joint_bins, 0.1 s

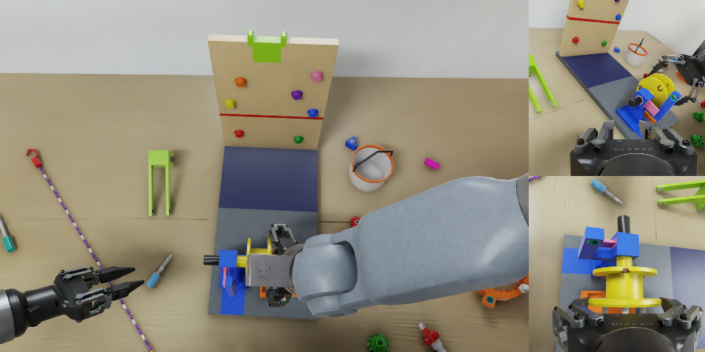R joints -120 -74 67 123 92 -23 19, 377 -4 95, 31 26 -92, 95 -4 31, 96. L joints 15 12 53 -119 -81 3 34, 333 227 159, 41 -75 -52, -67 -63 39, 36. Camera 152 1 913, 45 0 -90, 0 -100 0

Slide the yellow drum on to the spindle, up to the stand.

128 128 128 128 128 128 128 255 128 128 128 128 128 128 128 89
